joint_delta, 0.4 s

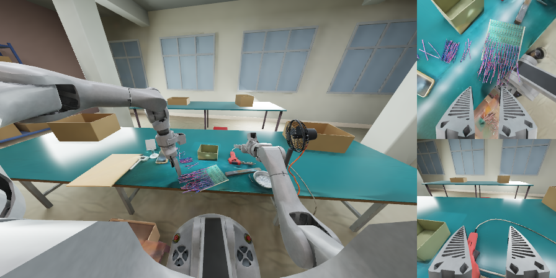R joints -67 -1 0 -102 1 -55 -1, 513 -233 124, 90 0 -44, 0 -100 0, 119. L joints -22 47 112 -95 -76 72 -24, 274 214 107, 6 -9 -99, -79 -61 1, 79. Base. Camera -244 24 572, 89 0 -46, 0 -100 0

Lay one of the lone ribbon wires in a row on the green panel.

L500500500500500500500502 B520498500
